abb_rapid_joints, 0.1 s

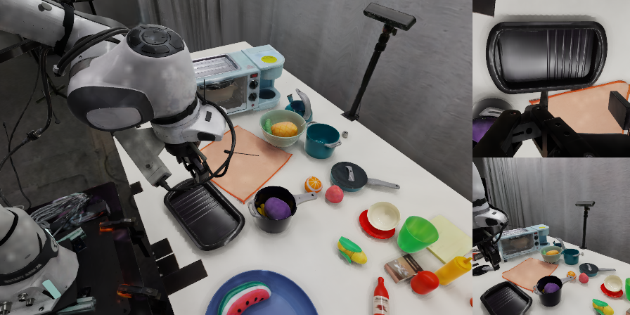R joints 4 -27 -15 -155 9 132 -27, 389 -31 220, 9 21 -97, -20 96 19, 66. Camera 285 -463 690, 33 63 -71, 88 -47 0
MoveAbsJ [3.8,-26.7,-15.2,-154.6,9.2,132.1,-26.8], vmax, fine, tool0;
g_MoveTo 65.8;

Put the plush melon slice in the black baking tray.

MoveAbsJ [1.8,-19.9,-21.4,-150.7,9.1,131.9,-34.1], vmax, fine, tool0;
g_MoveTo 66.1;
